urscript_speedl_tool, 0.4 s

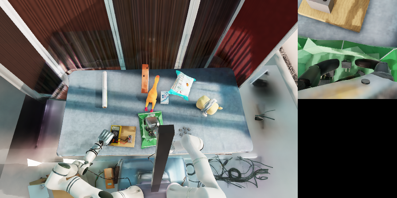R -36 1266 412, -48 87 -13, -25 0 97, 28, tips 4 96 114, -8 121 142, -16 79 91, -33 80 78, -49 78 65. L -276 1264 310, 28 96 -1, 34 -9 94, 0, tips -13 100 107, 5 104 142, 11 79 90, 26 80 78, 42 87 67. Camera 1303, -1 89 45, 100 1 0

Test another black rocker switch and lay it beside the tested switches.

speedl(in_tool([-0.026, -0.001, 0.042, 0.01, 0.00, 0.00]), a=5) # right
rq_move(192) # right
set_thumb([0.000, 0.000, 0.000]) # right
set_index([0.000, 0.000, 0.000]) # right
set_middle([0.000, 0.000, 0.000]) # right
set_ring([0.000, 0.000, 0.000]) # right
set_little([0.000, 0.000, 0.000]) # right
speedl(in_tool([0.000, 0.000, 0.000, 0.00, 0.00, 0.00]), a=5) # left
rq_move(255) # left
set_thumb([0.000, 0.000, 0.000]) # left
set_index([0.000, 0.000, 0.000]) # left
set_middle([0.000, 0.000, 0.000]) # left
set_ring([0.000, 0.000, 0.000]) # left
set_little([0.000, 0.000, 0.000]) # left
